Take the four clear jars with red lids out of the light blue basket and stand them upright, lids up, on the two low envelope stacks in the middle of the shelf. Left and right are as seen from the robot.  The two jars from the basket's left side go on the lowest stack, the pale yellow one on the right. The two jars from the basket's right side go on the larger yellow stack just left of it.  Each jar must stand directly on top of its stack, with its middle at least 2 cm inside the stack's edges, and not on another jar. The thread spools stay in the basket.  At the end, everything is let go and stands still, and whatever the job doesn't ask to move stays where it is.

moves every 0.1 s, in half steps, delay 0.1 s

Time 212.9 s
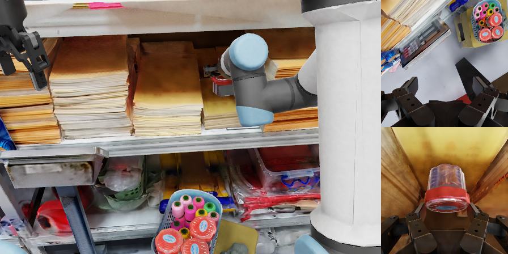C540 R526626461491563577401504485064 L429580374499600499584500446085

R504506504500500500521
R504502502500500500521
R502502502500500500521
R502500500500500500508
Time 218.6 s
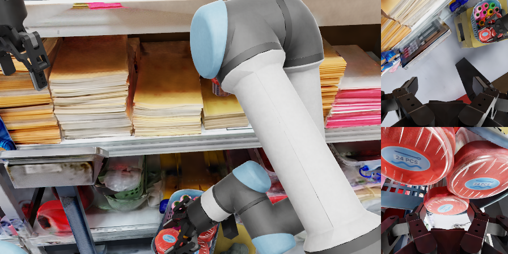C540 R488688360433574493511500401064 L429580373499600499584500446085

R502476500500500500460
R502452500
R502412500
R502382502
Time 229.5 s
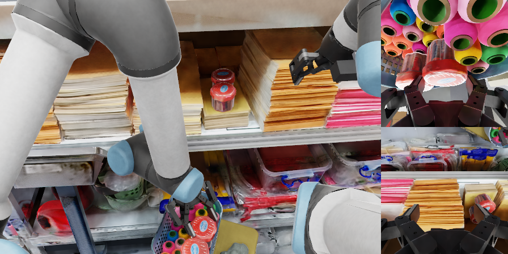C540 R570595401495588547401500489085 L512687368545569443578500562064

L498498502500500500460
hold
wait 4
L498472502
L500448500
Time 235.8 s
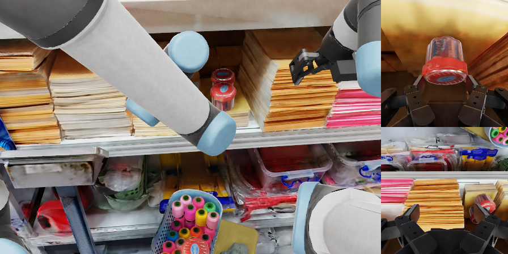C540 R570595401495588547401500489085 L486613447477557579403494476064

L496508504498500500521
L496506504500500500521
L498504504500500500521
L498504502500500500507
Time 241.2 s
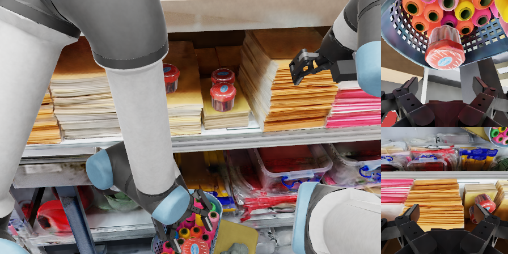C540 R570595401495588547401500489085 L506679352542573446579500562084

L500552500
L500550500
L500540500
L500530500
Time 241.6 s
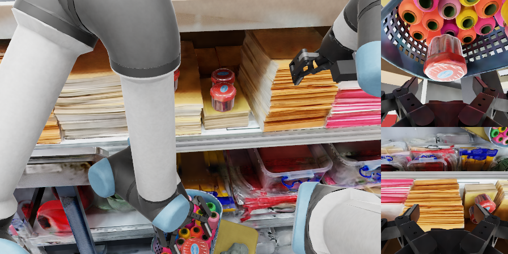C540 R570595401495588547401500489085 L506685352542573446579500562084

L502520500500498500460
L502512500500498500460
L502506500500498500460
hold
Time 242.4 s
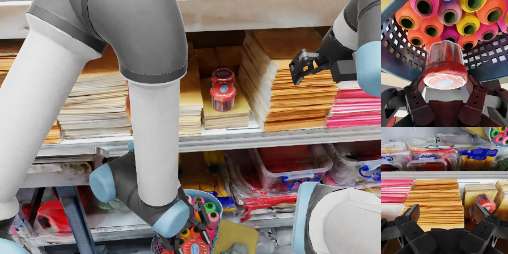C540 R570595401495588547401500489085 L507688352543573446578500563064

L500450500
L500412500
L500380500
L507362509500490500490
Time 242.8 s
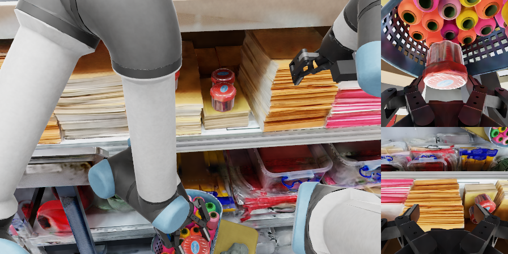C540 R570595401495588547401500489085 L507683352542573446578501563064

L513352515502482500490
L532358539502452498490
L549366561502428498490
L560380586500402496490
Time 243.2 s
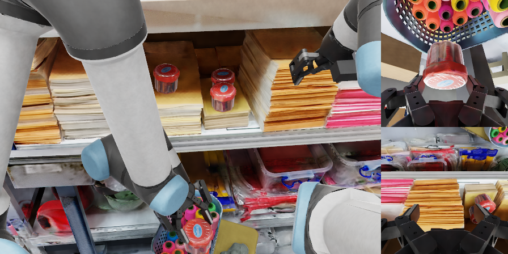C540 R570595401495588547401500489085 L508669353545573449575500566064

L566390605501384494490
L561396620503374494490
L556398628503368492490
L546400635503366492490
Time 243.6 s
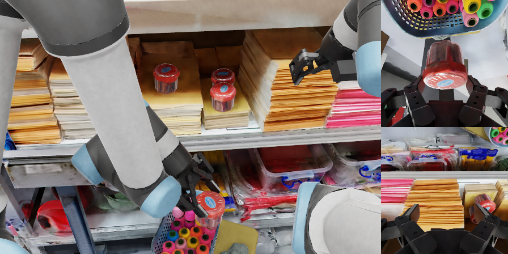C540 R570595401495588547401500489085 L516654366563574476536499593064

L535400638505364492490
L521400637505364492490
L509400635505364492490
L496398628507364493490
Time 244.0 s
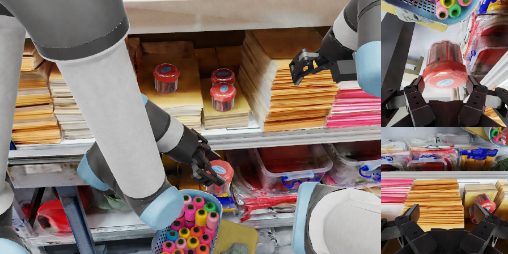C540 R570595401495588547401500489085 L521645380567574510488497599064

L484400623507364495490
L473400614508364497490
L464400607508364497490
L455400594508364499490
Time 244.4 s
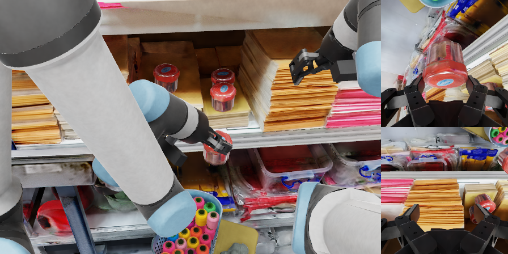C540 R570595401495588547401500489085 L520633398547573550430496572064

L450398586508366499490
L447402569508372501490
L449406555508380501490
L454418540508398503490
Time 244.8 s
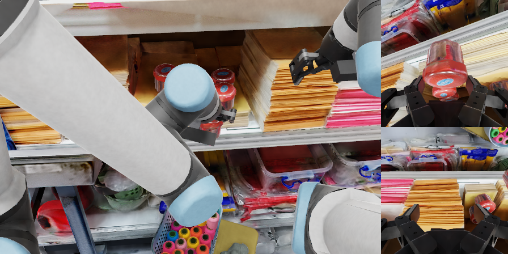C540 R570595401495588547401500489085 L514623408512572569403494523064

L461428528508414503490
L470446517506438503490
L479458512504454500490
L485472507504472500490
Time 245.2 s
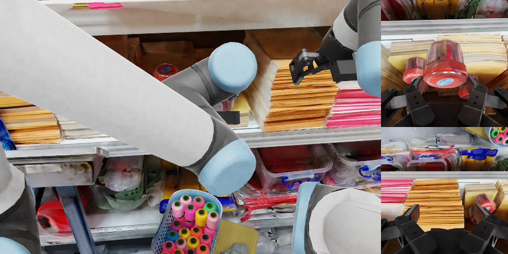C540 R570595401495588547401500489085 L509615412484570570401493485064

L492482503502484500490
L496488502502492500490
L498492500
L500492500
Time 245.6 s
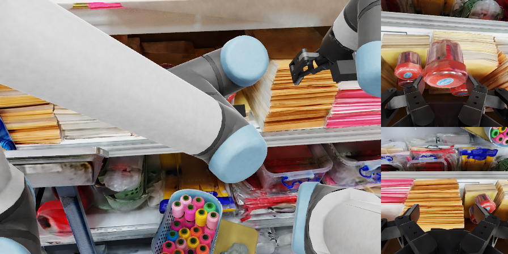C540 R570595401495588547401500489085 L508613413478569568403492476064

L500494500
L500494500
L500496500
hold
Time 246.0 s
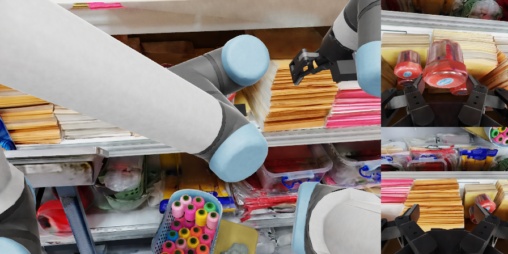C540 R570595401495588547401500489085 L508612413477569569403492475064

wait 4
L496502520
L490504539
L481506573
L474508602
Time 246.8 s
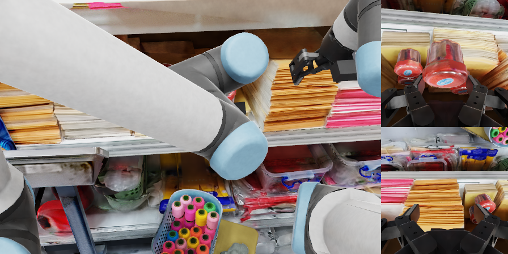C540 R570595401495588547401500489085 L508612415478569569403493476064

L469510620
L466512627
L469512616
L470514602
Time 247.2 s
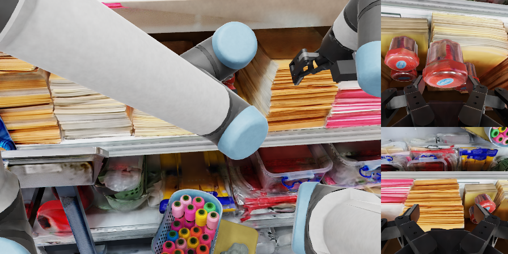C540 R570595401495588547401500489085 L505612427478569569403493476064

L477520574
L483526551
L489526531
L492524517
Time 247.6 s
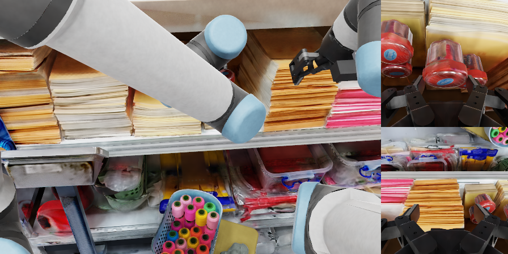C540 R570595401495588547401500489085 L502614437478569569403493476064

L495518510498500500521
L495514506498500500521
L496510504498500500521
L496508504498500500521
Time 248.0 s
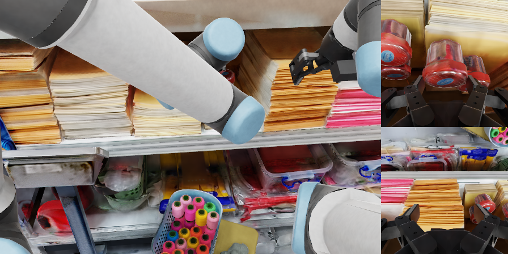C540 R570595401495588547401500489085 L502616439478569569403493476064

L496506502500498500521
L496506502500498500507
L496506502
L496504502
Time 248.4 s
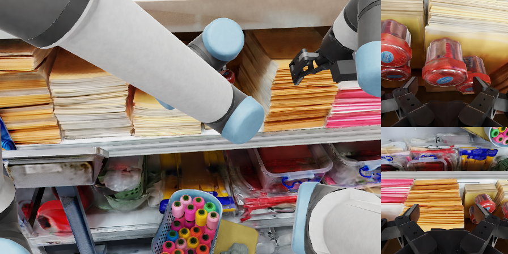C540 R570595401495588547401500489085 L502616439478569569403493476084

hold
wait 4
L506484482
L511470467
L522456438500500498500
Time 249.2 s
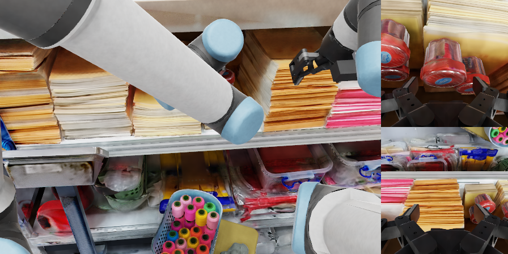C540 R570595401495588547401500489085 L502617439477569568403493475084

L531448410500498496500
L532452391501494492500
L532460376501492488500
L502464374499494488500
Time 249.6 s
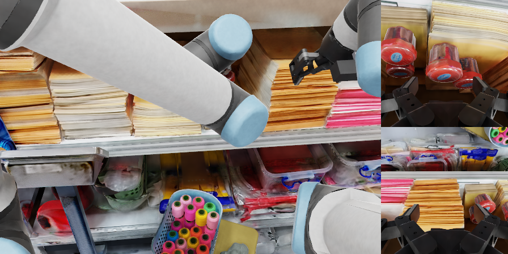C540 R570595401495588547401500489085 L504611430478570568404494474084

L472468375495496487500
L423466384487504489500
L382464390481510490500
L351462398477514492500
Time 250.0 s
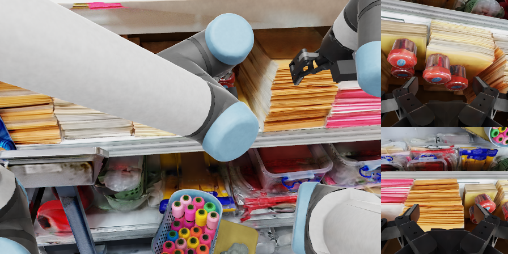C540 R570595401495588547401500489085 L503608417479571567404499472084

L330462402473518491500
L320462405472518493500
L316462406472520493500
L324462411472518493500
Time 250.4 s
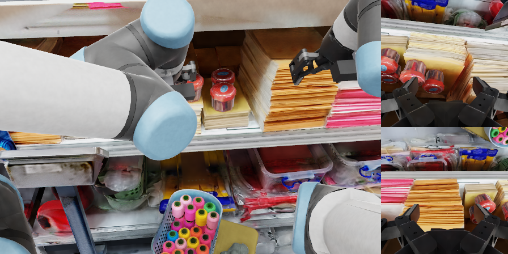C540 R570595401495588547401500489085 L482602404486579560402500478084

L331464414474518496500
L353468424478516496500
L374472434480514496500
L402480449484510497500
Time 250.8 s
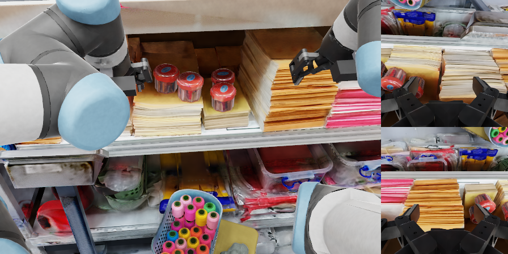C540 R570595401495588547401500489085 L462597394492585552401500486084

L427486461488508499500
L452492473492504499500
L473494483
L487496491
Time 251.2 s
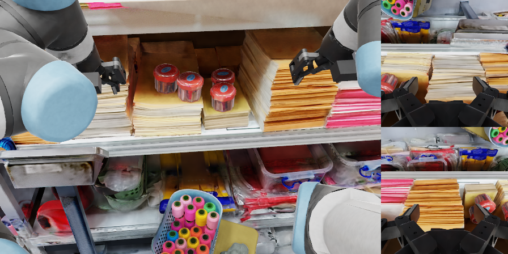C540 R570595401495588547401500489085 L453596389495588547401500489084

L494498495
L498498498
hold
hold
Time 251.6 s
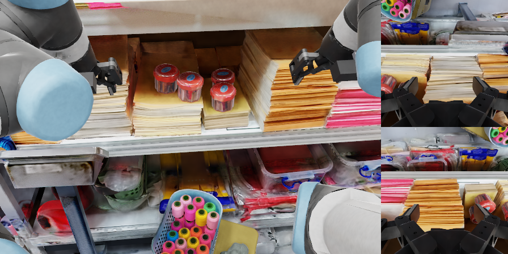C540 R570595401495588547401500489085 L451596388495588546401500489084

hold
hold
hold
hold
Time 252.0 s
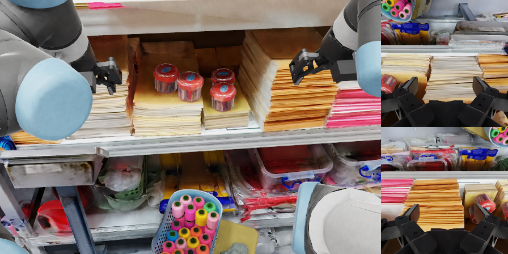C540 R570595401495588547401500489085 L451595388495588546401500489084

hold
hold
hold
hold
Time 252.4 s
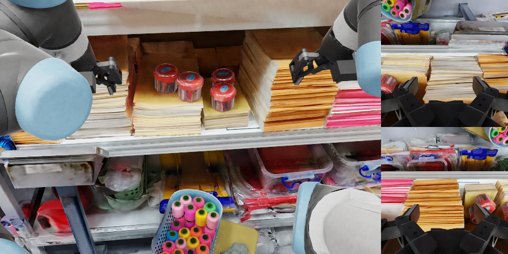C540 R570595401495588547401500489085 L451595388495588546401500489084

hold
hold
hold
hold
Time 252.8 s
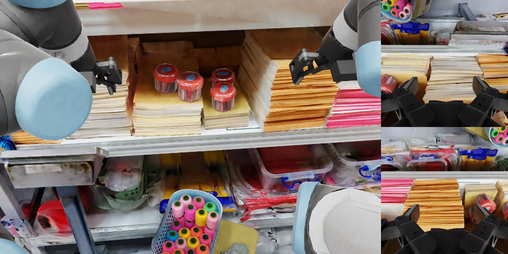C540 R570595401495588547401500489085 L451595388495588546401500489084

done
